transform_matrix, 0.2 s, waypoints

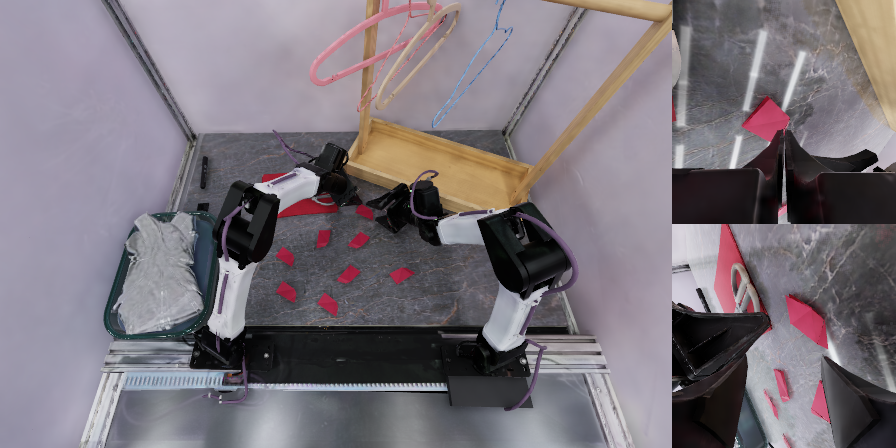R 404 -59 55, 65 51 -57, -35 -46 -82, 58. L 446 -5 46, 38 -46 -80, 33 -75 58, 0. Camera -99 27 857, 49 4 -87, 3 -100 -3
right matrix: 0.675 -0.349 0.650 0.404 -0.728 -0.461 0.508 -0.059 0.122 -0.816 -0.565 0.055; gripper: 0.058
left matrix: 0.866 0.330 0.376 0.446 0.483 -0.746 -0.459 -0.005 0.129 0.579 -0.805 0.046; gripper: 0.000

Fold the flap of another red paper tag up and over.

right matrix: 0.681 -0.348 0.644 0.405 -0.722 -0.467 0.512 -0.056 0.123 -0.813 -0.569 0.028
left matrix: 0.863 0.331 0.382 0.449 0.487 -0.748 -0.451 0.001 0.136 0.575 -0.806 0.037
